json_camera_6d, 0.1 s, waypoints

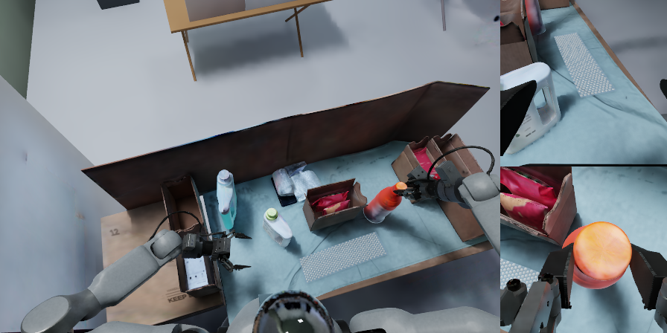R 548 80 1082, -27 6 96, 79 -55 26, 42. L 3 303 1041, 95 17 27, -2 88 -47, 97. Camera 1307, -2 -47 -88
{"right": {"position": [0.548, 0.080, 1.082], "rotation": [-0.544, -0.833, -0.103, 0.795, -0.550, 0.255], "gripper": 0.042}, "left": {"position": [0.003, 0.303, 1.041], "rotation": [0.315, -0.436, -0.843, -0.024, 0.884, -0.467], "gripper": 0.097}}

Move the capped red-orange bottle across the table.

{"right": {"position": [0.538, 0.118, 1.066], "rotation": [-0.648, -0.747, -0.145, 0.682, -0.655, 0.324], "gripper": 0.000}, "left": {"position": [0.004, 0.303, 1.041], "rotation": [0.315, -0.434, -0.844, -0.025, 0.885, -0.465], "gripper": 0.098}}
